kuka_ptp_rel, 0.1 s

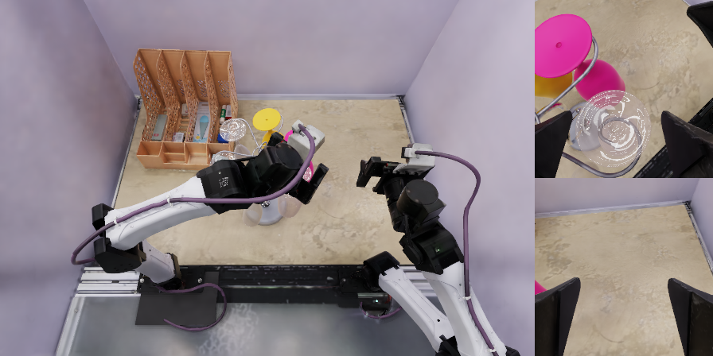R joints 24 28 49 -29 26 9, 229 -277 321, 99 -4 -14, -5 -100 -8, 89. L joints -71 87 99 -44 -26 -15, 197 -65 342, 66 -58 -49, -66 -75 -1, 89. Camera -161 11 951, 49 0 -87, 0 -100 0

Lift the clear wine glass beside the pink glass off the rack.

L: GRIP(49.2)
